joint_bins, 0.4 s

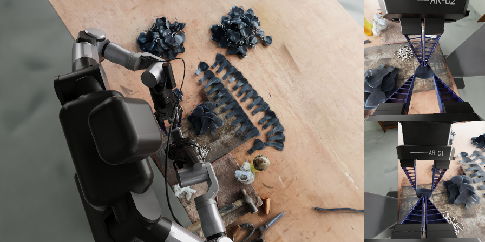R joints -50 -56 72 -129 -60 39 -99, 214 36 103, -2 73 -68, 100 1 -2, 6. L joints -11 55 -30 -125 80 62 140, 214 67 87, -6 -71 -70, -100 3 6, 50. Camera 123 -257 1444, 10 25 -96, 92 -38 0

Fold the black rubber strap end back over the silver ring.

124 117 123 118 122 131 132 11 129 129 128 128 128 128 128 89
